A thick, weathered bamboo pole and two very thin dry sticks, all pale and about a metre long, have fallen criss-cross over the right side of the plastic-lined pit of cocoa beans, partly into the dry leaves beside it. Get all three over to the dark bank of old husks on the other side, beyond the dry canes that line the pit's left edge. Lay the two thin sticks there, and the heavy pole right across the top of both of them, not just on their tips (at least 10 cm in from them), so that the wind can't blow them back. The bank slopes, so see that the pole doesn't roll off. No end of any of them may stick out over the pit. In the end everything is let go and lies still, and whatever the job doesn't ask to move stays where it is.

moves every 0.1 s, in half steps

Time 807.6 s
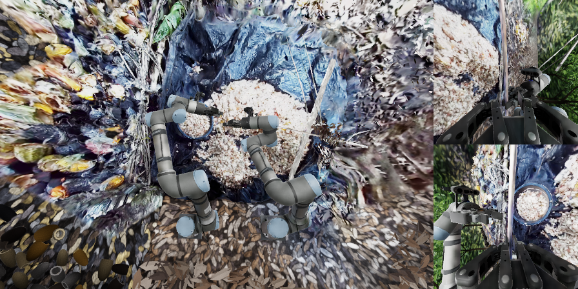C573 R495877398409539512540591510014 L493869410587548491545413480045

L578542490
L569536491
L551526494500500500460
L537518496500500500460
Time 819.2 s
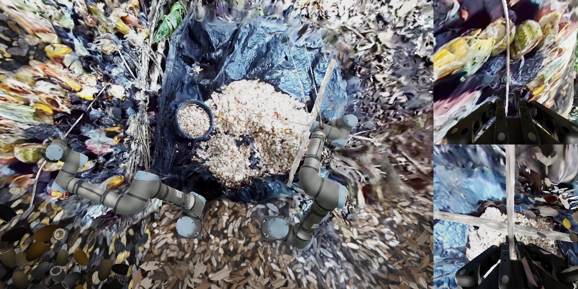C573 R664933406480596520479515404014 L248862372456577547432438538024

L574396428
L561414440
R500504500 L543440458
R500506500 L527460473
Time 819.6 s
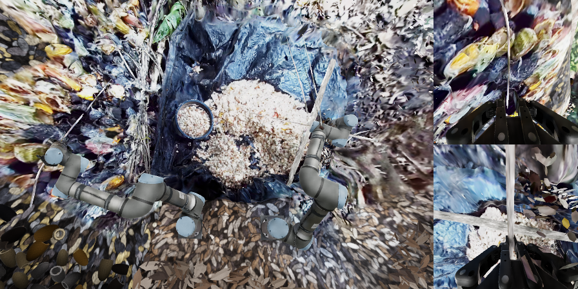C573 R664932406480596520479516404014 L256851365456577547432437538024

R500504500 L516476486
R500506500 L507486491
R500506498 L505490494
R500504498 L502492496
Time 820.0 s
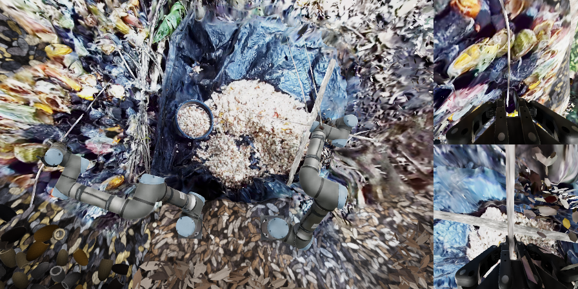C573 R664932406480596520479516404014 L257850364456577547432437538024

L502492496
L500494498
hold
hold
hold
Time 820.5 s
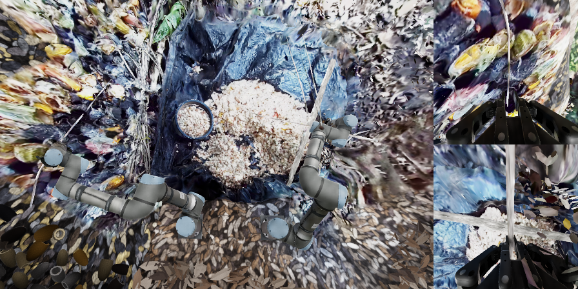C573 R664933406480596520479516404014 L257849363456577547432438538024

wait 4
L500504500
L500504500
R485488504500498500490 L518506502
R471476505502496500490 L538506504498502500500
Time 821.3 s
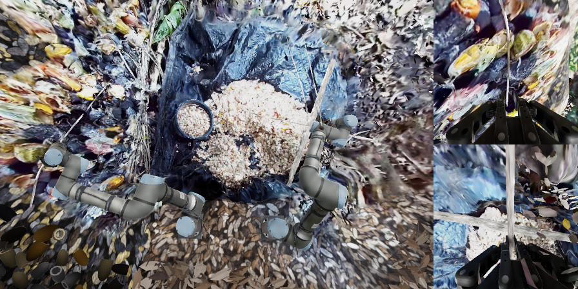C573 R664933405480596520479515404014 L257848363456576547432437538024

R439452509504490498490 L578506508496506500510
R410430512506484499490 L613502512494508501510
R374410514508478499490 L657504515492510501519
R345396517510472499490 L691506519490512501519
